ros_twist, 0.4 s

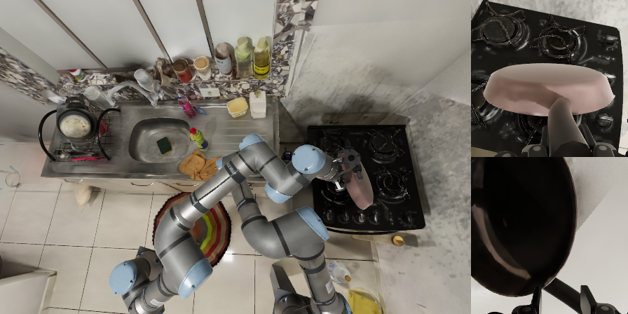R 617 -342 187, 7 -96 28, 55 27 79, 38. L 582 -389 313, 15 -54 -82, -91 -41 10, 30. Camera 349 -131 1118, 26 16 -95, 24 -97 -10

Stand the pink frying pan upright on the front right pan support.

right_twist: {linear: {x: 0.084, y: -0.020, z: -0.042}, angular: {x: -0.07, y: 0.03, z: 0.06}}
right_gripper: {position: 0.038}
left_twist: {linear: {x: 0.000, y: 0.000, z: 0.000}, angular: {x: 0.00, y: 0.00, z: 0.00}}
left_gripper: {position: 0.000}
